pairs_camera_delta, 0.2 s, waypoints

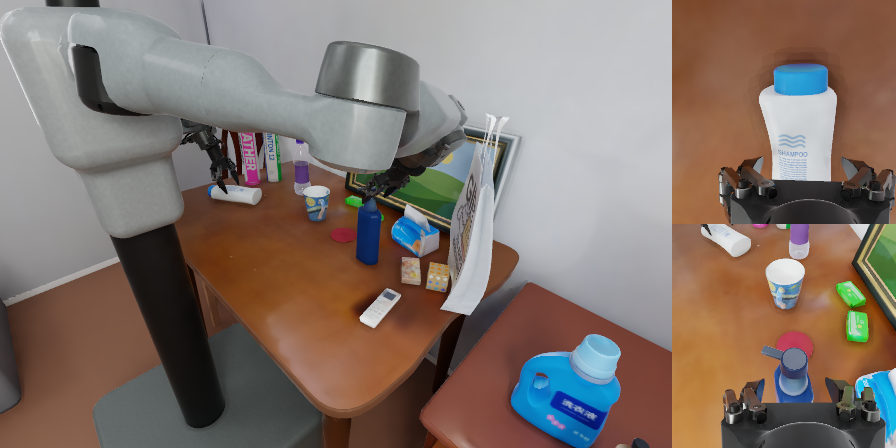R 102 -68 903, -31 41 86, 86 -27 44, 71. L -406 -141 1336, 33 85 41, 26 -49 83, 89. Camera 614, 0 -86 -51

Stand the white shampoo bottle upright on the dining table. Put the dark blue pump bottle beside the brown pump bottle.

R: position x=-9 y=+8 z=+19 rotation rx=+0.4 ry=-0.7 rz=+0.0 grip=-39 | L: position x=+8 y=+19 z=+10 rotation rx=+0.0 ry=-0.1 rz=-0.7 grip=-40
